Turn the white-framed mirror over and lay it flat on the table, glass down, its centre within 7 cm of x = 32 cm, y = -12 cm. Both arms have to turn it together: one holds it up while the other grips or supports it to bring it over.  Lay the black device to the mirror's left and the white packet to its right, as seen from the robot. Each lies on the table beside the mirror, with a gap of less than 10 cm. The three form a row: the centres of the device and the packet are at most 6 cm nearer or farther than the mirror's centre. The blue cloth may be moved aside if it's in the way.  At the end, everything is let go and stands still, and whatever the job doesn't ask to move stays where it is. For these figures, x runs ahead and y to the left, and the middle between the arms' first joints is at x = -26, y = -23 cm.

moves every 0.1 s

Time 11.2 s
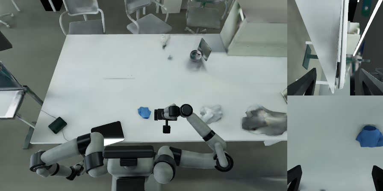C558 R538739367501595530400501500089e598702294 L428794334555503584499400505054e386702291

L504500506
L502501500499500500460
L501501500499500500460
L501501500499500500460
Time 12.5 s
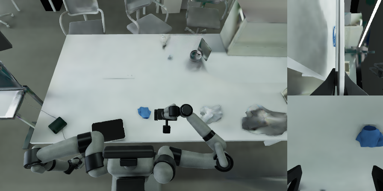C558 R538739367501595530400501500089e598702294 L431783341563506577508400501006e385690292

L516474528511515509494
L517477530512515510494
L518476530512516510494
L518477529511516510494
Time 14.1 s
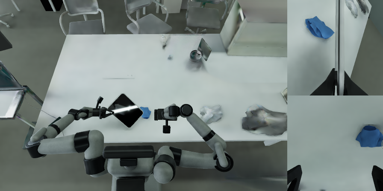C558 R538739367501595530400501500089e598702294 L454756383593535514535433435006e386688306

L512480518510516509494
L512480517510516509494
L511481517510516509494
L511480516510516509494
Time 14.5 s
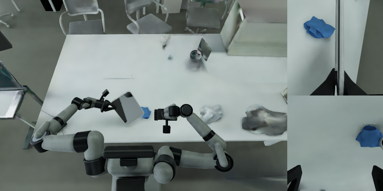C558 R538739367501595530400501500089e598702294 L457752388589546501530445422006e388689311

L510480517510516510494
L510480517509516510494
L510480518509516510494
L511479517510516509494
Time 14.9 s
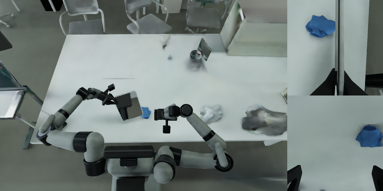C558 R538739367501595530400501500089e598702294 L461746395578562488518461410006e392690320

L510479517510516509494
L509480517509516510494
L509480517509515511494
L508486509506510506494
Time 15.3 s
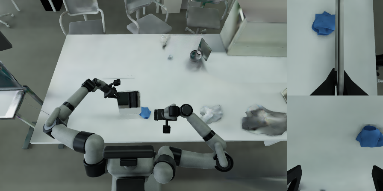C558 R538739367501595530400501500089e598702294 L464739402565574483505473404006e397688328

L504493502502504501494
L500499499
L498500499
L498499499
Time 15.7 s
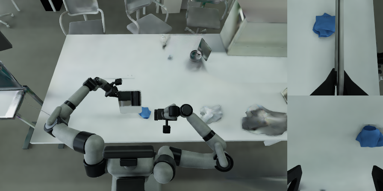C558 R538739367501595530400501500089e598702294 L465739402565574482503474403006e398688329

L498499499
hold
hold
R500500501e500500500
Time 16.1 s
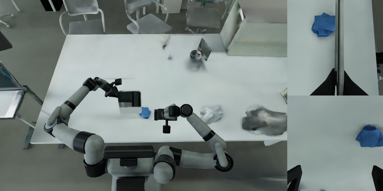C558 R538740367501595530400501500089e598702294 L464738402565574481502474404006e398688329

R501499503499503502500e500500500
R503497506499506505500e501501500
R504494509498509508500e501501500
R505492512498512510500e502502500
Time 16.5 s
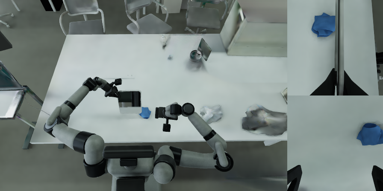C558 R540739369498596527401495509089e598702294 L464738402565574481502474403006e398688329

R506489517498514513500e502502500
R507488519498516515500e502503500
R509485522498518517500e502504500
R509484523497520519500e502505501
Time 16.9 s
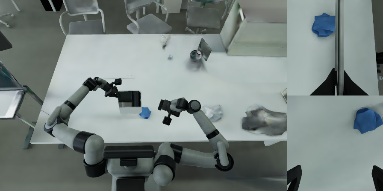C558 R543735376484596524408477532089e599703294 L464738402565574481502474403006e398688329

R510483526496521521500e501506503
R510482527496521522500e501507504
R509480529496521523500e500508506
R508480530496520524500e500508508
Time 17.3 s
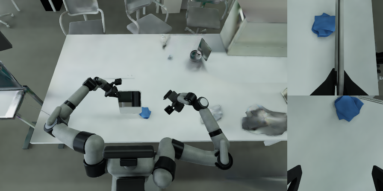C558 R546731387463590523432457559089e599706296 L464738402565574481502474403006e398688329

R506482530494520525500e499508510
R503483530493519525500e498508512
R499486529491517525500e497508514
R495487528490516525500e496508516
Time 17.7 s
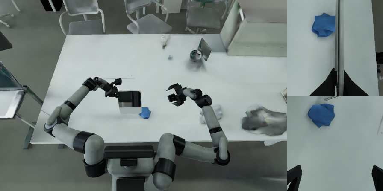C558 R546727398440577523467450580089e598709301 L464738402565574481502474403006e398688329

R490489527489514524500e495507518
R484492525487512523500e494505520
R478495523486510521500e493504522
R473496520485508518500e492502523
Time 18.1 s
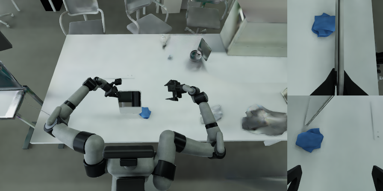C558 R541727406425563519492462592089e596711308 L464738402565574481502474403006e398688329

R468497516485506516500e491500524
R464500513484504514500e491498524
R462502509484502512500e490496524
R460503504484501509500e489495523
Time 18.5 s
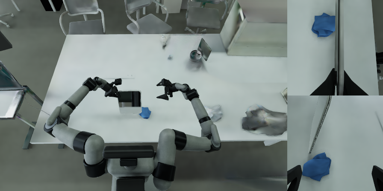C558 R525731410414551508502489599089e592710318 L464738402565574481502474403006e398688329

R461503501485499506500e489494522
R462504497485498504500e489493521
R464505495486498502500e489492519
R467505493488498501500e490492517
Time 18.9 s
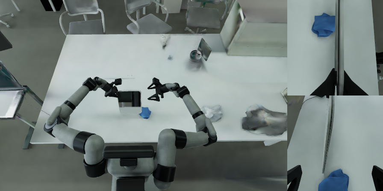C558 R512734407413548496500509600089e588708325 L464738402565574481502474403006e398688329

R472505493489498500500e491492514
R477505492491499499500e492493512
R482503493493499499500e494494509
R487502495495499499500e495496507
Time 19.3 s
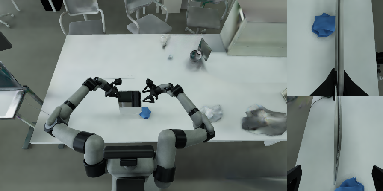C558 R502737403414549486498523597089e585705329 L464738402565574481502474403006e398688329

R492501498497499499500e496498505
R496500499e498499502
hold
hold
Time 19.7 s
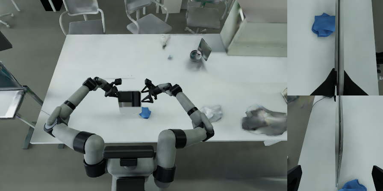C558 R501737403414549485497524597089e584705330 L464738402565574481502474403006e398688329

hold
hold
hold
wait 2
R492505499500500500476
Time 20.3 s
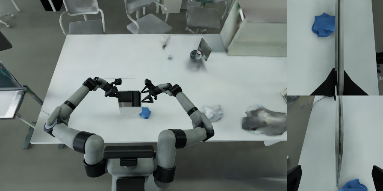C558 R501738403414549485497525597084e584705330 L464738402565574482502474403006e398688329

R485508498500500500476
R484509497499500501488
R492505500
R494505500500500500477
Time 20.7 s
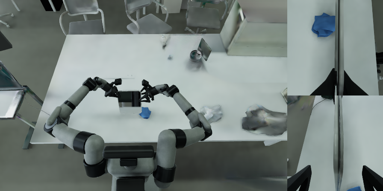C558 R496739402413548485497526597059e582707332 L464738402565574482502474403006e398688329

R493507499500500499476
R492508498500500499486
R494506499
R496505499
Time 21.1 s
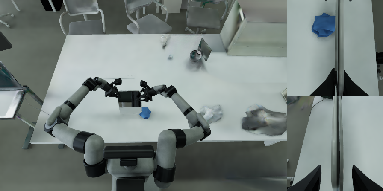C558 R493741402414548485498526597039e581708332 L464738402565574482502474403006e398688329

R496505499
R496505499
R495505499
R497505499
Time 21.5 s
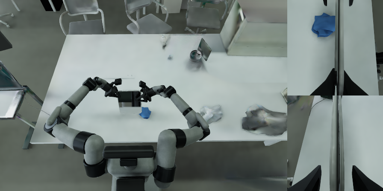C558 R491742401414548485498526597039e581709333 L464738402565574481502474403006e398688329

R499503500501500499461
R500503500501500499461
R500502500501500500476
R500502500500500500495
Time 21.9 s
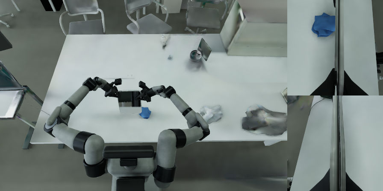C558 R491742401414548485498526597006e581709333 L464738402565574482502474403006e398688329

R500502500500500500495
R501501500501500500495
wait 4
R500501501504500499495 L500500500504500500494
R499501502508500500495 L500501500508500500494
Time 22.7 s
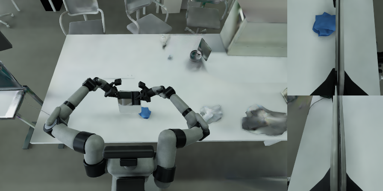C558 R491743402414549487498522598006e581710332 L464739402564575484502477403006e397688327

R499502502513500500495 L499502499513500500494
R499503502516500500495 L499503499516500500494
R499503502517500500495 L499503498518500500494
R499503502517500500495 L498503498518500500494
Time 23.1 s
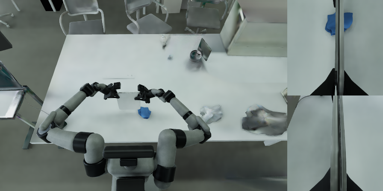C558 R489744403413550498497499600006e583712329 L463739402563577502502500400006e393686321

R500504502517500500495 L498504499518500500494
R500505502517500500495 L498505498518500499494
R500505502517500500495 L499506498517500499494
R500505502517500500495 L499506498517500500494
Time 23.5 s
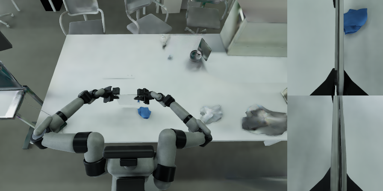C558 R489745404413548511498473596006e584715326 L462741402563575521502526403006e389685314

R500504503517500500495 L499505498518500500494
R500504502517500500495 L499506498518500500494
R500504503517500500495 L499506498518500500494
R500504503517500500495 L499506498518500499494
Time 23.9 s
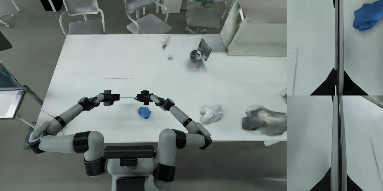C558 R488747405413543523498450586006e585718323 L461743402563567539502549413006e387684309

R499504503517500500495 L499506498518500499522
R499503503518500500495 L500505498518500499522
R499503503518501500495 L493501493518500500540
R498500505518500501495 L486499487517500500533
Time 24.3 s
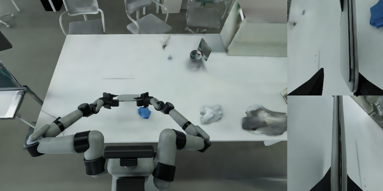C558 R488750405413537533497429571006e584722320 L460741402563553556501572430043e386683305

R498499505513500501495 L478495482509499501540
R497496505509500502495 L474492478502498501528
R498493506507500502495 L475487480500499500514
R495498510509499499495 L471488487496496500506
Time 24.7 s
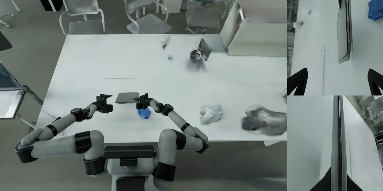C558 R487752406413533536496421562006e582726320 L451737394562551559502575433077e386672297

R492504514511499496495 L467489493492492501500
R490504514511499497495 L467490495492492502500
R488504514511498497495 L467491496491492502500
R487506515512497496495 L465492497489491502500
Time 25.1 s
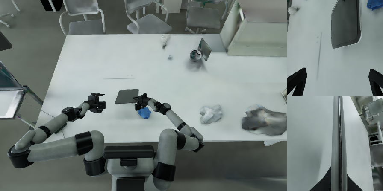C558 R485757411415534540488414549006e577730323 L439733392556559559508566426079e389663291

R486505516512497496495 L463492499490490503500
R486505516512497496495 L463491500490490503500
R485505516512497496495 L462492500489489503500
R485505516512497496495 L461491502490489503500e504494487
